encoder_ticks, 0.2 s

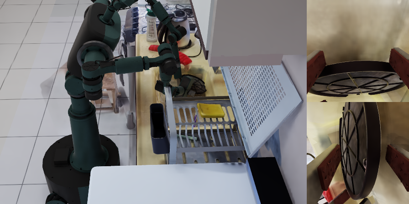R joints 28 100 105 83 133 42 -86, 668 -13 -47, 42 73 -54, -42 -37 -83, 45. L joints -68 113 64 -80 18 -40 -45, 612 55 -32, 15 0 -99, 1 100 1, 65. Base. Head 20 49. Camera 372 -1679 1270, 4 76 -64, 100 -6 0
2369,3181,3244,2990,3558,2524,1069,45,1275,3332,2781,1143,2249,1588,1536,65,0,0,2048,2277,2602

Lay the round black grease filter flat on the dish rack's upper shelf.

2359,3190,3252,2964,3558,2509,1079,38,1273,3333,2783,1145,2248,1588,1530,65,0,0,2048,2277,2603
